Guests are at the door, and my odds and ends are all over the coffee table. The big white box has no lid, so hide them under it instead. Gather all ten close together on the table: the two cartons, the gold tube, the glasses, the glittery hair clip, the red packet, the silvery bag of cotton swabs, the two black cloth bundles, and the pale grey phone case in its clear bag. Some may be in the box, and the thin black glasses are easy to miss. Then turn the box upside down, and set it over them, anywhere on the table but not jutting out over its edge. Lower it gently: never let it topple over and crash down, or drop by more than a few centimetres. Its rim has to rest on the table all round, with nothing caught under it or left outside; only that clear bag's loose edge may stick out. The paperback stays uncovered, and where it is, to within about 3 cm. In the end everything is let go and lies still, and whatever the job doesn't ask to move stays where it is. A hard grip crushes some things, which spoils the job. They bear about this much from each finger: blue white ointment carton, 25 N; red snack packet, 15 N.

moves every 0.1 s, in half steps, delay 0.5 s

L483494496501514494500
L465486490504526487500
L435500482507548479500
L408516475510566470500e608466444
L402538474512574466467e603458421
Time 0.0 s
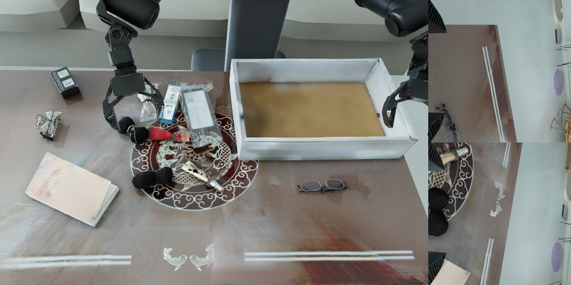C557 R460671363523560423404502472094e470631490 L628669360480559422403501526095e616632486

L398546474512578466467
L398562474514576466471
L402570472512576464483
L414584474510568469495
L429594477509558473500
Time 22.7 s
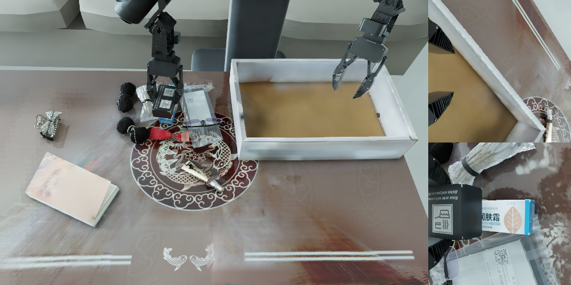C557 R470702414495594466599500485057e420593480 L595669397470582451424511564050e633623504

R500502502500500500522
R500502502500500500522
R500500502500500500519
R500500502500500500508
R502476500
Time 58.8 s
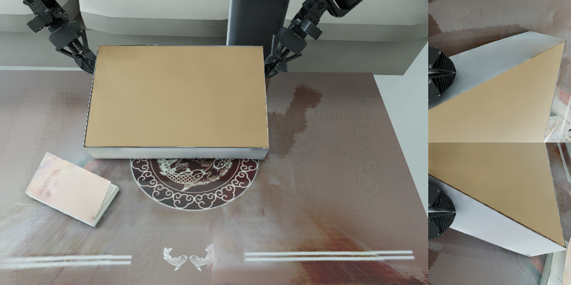C557 R417684430555571456416546471000e421584511 L546685429447572455415455529000e627617521

R518496498 L477486509501504508500
R518496498 L477486509501502508500
R518494496 L477486509503502508500
R518494496 L477486509501502508500
R518494496 L477486507501502508500
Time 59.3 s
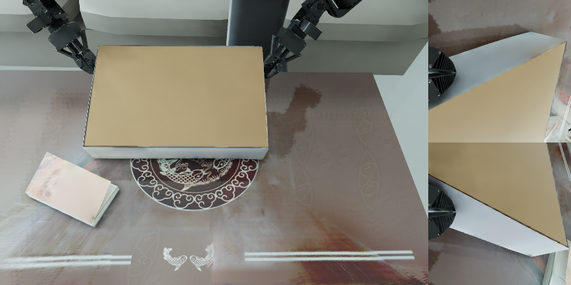C557 R417684430555571457417547470000e421584510 L545685429446571455416455529000e627617521

R518494496 L477486507501502508500
R518494496 L477486509501504508500
R518494496 L477486509501504508500
R513506506501498496500 L472498520505502507500
R510516517505498495500 L469508530509502509500
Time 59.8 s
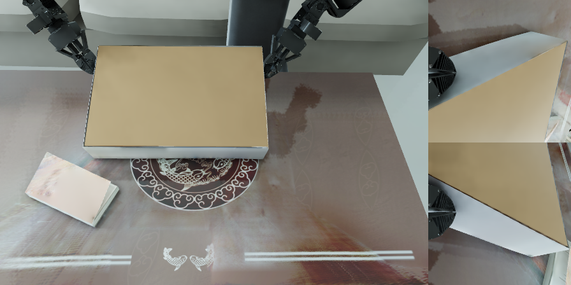C557 R417684430556571457417547470000e421584510 L546685429446571455416455529000e627617521

R507534525510498497500 L466526538513502508500
R507546525512496497500 L467536540513502508500
R510542519509498495500 L470534534511502509500
R513534510507498495500 L473526524509502509500
R513526506505498495500 L476516517507502507500
R513520504503498496500 L479510513507502507500
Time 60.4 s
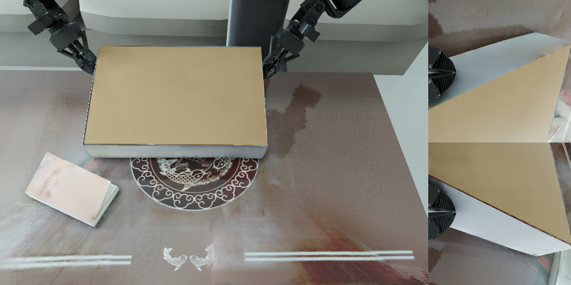C557 R416688433555573459417548472000e421586509 L545689433446573458416454527000e626617521

R508516501 L483506510505502507500
R504514500501500496500 L489506507503502508500
R502512498 L495504505501500506500
R498512498 L500504504
R482506500 L517502504e522494495
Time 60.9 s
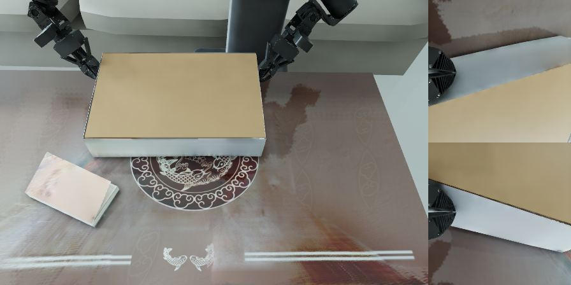C557 R415697437556576465417550475000e422590505 L544698437446576463416451523000e624618521

R468498498 L531498504e532488496
R451478494 L549482502
R441460493 L556462499
R445432493498500500540 L552432500500500500540
R453410492498500500540 L542410501500500500540
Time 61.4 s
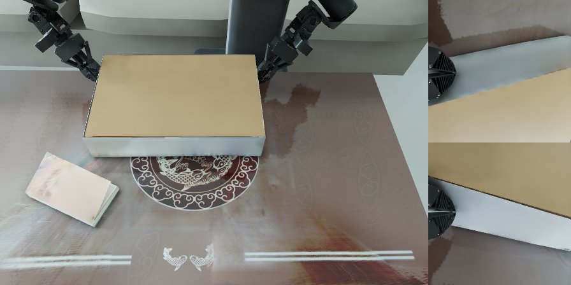C557 R414700438558574466418552475000e422593502 L544700439443574464418448523000e626617521

R469400496500500502540 L528400499498500500540
R483400496500500502540 L520402500500500498540
R496440499500498500540 L510440499500500498540
R500480496500498500540 L505480495498500500540
R502498498500500500533 L502500502500500500534
